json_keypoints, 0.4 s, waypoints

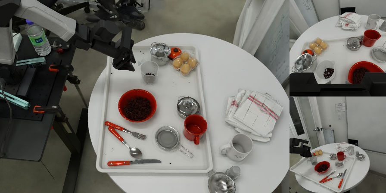R 491 75 182, 82 6 -57, 1 -100 -9, 36. Camera 599 -579 1030, -5 52 -85, 100 9 0
{"arm": {"points": [393.2, 67.5, 251.3, 490.9, 102.3, 184.9, 491.5, 46.9, 180.1]}}

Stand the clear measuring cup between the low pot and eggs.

{"arm": {"points": [411.3, 78.1, 218.3, 510.9, 111.0, 153.6, 509.9, 55.4, 148.0]}}
